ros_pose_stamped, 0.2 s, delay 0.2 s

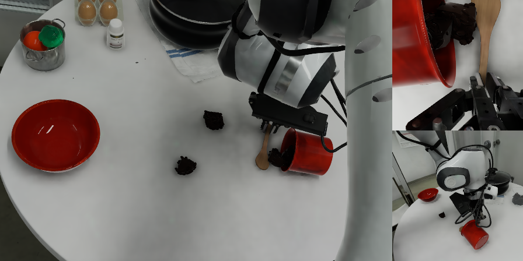R 588 -153 13, 0 0 -100, 37 93 0, 9. Camera 1 197 862, 55 -18 -81, -10 -98 15
pose: {position: {x: 0.5877, y: -0.1532, z: 0.0132}, orientation: {x: 0.188, y: 0.982, z: 0.000, w: 0.002}}
gripper: {position: 0.0089}

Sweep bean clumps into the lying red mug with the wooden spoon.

pose: {position: {x: 0.5849, y: -0.1694, z: 0.0241}, orientation: {x: 0.159, y: 0.987, z: 0.003, w: 0.003}}
gripper: {position: 0.0001}
